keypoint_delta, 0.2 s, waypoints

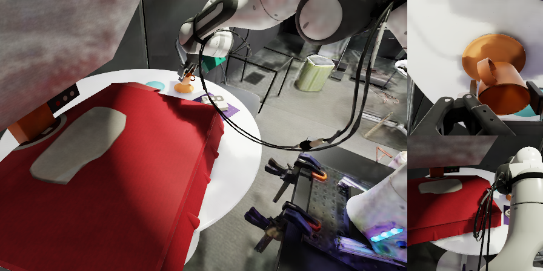R -41 455 865, -31 92 25, -57 3 -82, 58. Camera 526, 7 69 72, 100 -10 0

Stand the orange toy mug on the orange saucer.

R499508509489502482506498507
